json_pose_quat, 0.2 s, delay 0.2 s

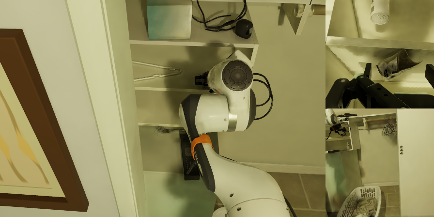R 569 -535 1034, 56 -53 -64, 69 73 0, 82. Camera 116 116 1643, 54 -49 -69, -69 -73 -1
{"arm": {"position": [0.569, -0.535, 1.034], "rotation": [0.395, 0.334, 0.842, -0.156], "gripper": 0.082}}

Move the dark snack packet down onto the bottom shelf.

{"arm": {"position": [0.585, -0.550, 1.027], "rotation": [0.404, 0.344, 0.832, -0.165]}}
